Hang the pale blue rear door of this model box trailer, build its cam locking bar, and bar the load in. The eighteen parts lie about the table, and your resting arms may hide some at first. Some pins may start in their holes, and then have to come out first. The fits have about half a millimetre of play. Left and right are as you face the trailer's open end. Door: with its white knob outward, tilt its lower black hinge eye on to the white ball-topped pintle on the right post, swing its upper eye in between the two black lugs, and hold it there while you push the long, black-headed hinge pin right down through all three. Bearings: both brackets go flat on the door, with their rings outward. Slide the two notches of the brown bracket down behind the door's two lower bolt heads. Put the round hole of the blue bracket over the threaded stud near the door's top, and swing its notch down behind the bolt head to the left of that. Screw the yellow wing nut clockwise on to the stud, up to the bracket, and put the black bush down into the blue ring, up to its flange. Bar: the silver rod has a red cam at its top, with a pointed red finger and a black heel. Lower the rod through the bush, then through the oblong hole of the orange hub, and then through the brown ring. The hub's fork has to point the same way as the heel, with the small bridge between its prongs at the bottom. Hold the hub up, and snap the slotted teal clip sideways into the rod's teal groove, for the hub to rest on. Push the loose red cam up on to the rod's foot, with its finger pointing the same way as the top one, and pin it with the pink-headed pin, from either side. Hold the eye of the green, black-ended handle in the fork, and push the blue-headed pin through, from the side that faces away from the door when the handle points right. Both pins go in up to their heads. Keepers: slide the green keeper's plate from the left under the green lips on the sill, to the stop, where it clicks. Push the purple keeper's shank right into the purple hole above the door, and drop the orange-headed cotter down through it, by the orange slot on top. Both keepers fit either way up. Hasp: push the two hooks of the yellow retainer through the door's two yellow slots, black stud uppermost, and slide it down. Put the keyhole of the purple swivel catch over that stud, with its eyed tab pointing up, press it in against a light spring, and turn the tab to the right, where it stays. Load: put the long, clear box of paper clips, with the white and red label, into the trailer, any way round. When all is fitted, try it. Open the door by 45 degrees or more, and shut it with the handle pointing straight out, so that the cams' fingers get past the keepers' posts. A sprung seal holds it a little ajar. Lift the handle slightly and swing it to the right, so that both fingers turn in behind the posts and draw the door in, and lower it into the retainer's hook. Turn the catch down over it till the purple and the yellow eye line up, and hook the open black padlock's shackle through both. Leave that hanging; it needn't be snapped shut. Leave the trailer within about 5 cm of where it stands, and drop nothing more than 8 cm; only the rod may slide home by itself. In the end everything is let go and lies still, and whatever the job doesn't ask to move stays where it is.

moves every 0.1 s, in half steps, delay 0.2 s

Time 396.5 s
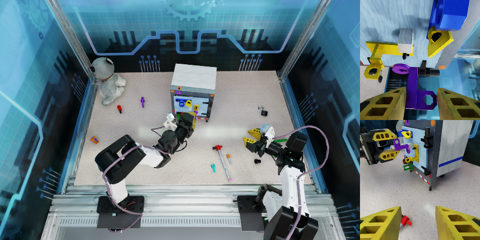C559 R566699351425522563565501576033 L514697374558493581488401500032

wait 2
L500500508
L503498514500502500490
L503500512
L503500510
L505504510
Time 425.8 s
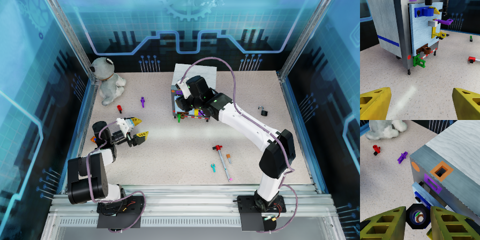C559 R498686389452565559577500563023 L456708366584515553553499415065

R508504500
R504494498
R502490498
R502490496
R502490498
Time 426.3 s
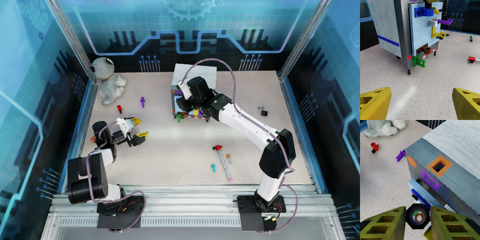C559 R498688389452566558577500564023 L456708366584515553553499415065

R502492498
R500496498
hold
hold
hold
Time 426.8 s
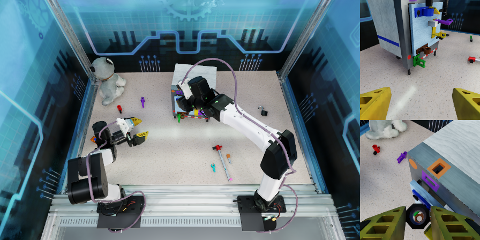C559 R499687389451564559577499564023 L456708366584515553553499415065

R500508500
R500514500
R500518500
R500518500
R500516502
R500516502
R500508502
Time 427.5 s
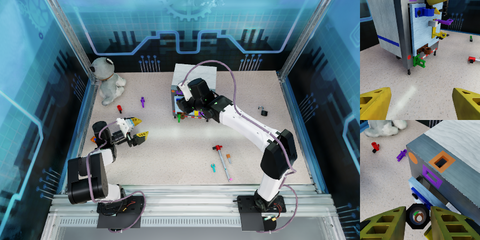C559 R499690388451565559577500564023 L456708366584515553553499415065

hold
hold
hold
R500502500500500500514
R500500500500500500509
R500500500500500500508
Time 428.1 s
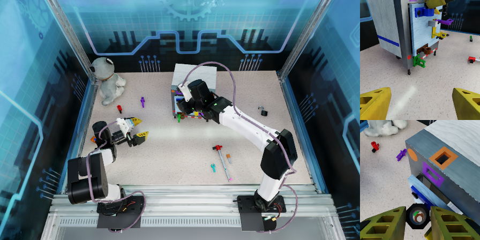C559 R498691388451564559577500564023 L456708366584515553553499415065

hold
hold
hold
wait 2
R506492494 L484504499493500516465
R509486489 L468510498488500531465
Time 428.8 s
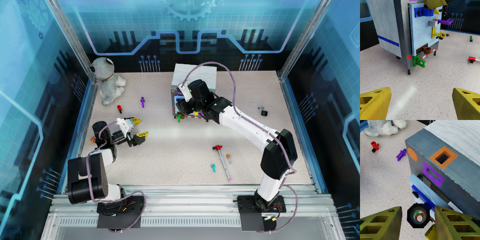C559 R498691388451564559577500564032 L456708366584515553553499415065

R515480483 L456510499483500543482
R517478479 L447516493481500551500
R528468468 L449536479471500554500
R537462456496500496500 L450544471467500554500
R548480437485502491500 L450546469465500554500
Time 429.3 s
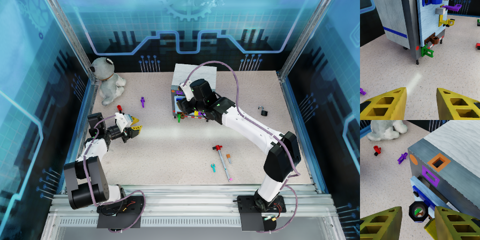C559 R500685387450561561577500564032 L448707369578535552553507415031

R555504422475504485500 L450544469465500552500
R544526435473504486500 L460534472472502540500
R546556435465508480500 L462528476476502538500
R550576435459512478500 L463524478476502538500
R552578433459512478500 L463518482478502535500
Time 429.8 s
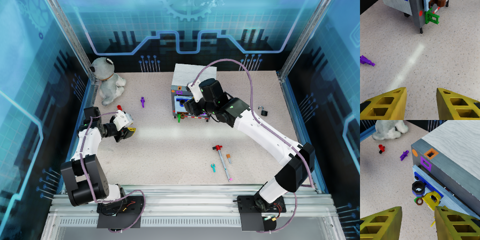C559 R507678378451564559577501563032 L441712367565560546551511414031

R555574424457514479500 L459514486478502537500
R557566420459514478500 L459516484478502539500
R553560423461514480500 L461516484478502537500
R557564418459514478500 L459514482478502537500
R559566416456514477500 L461514482478502539500
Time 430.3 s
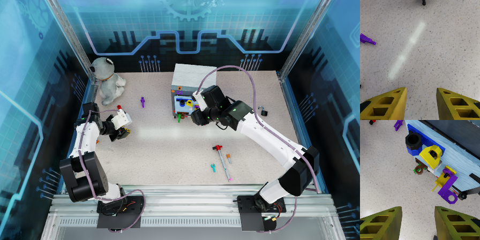C559 R516688368461579547581505558032 L434715367550576541549514414031

R559564420459514478500 L463512482478504537500
R561564418456514477500 L461512482478504537500
R565564414456516477500 L459512484476502540500
R563560418457516479500 L461510484478502537500
R565562414454516477500 L459508482478502539500
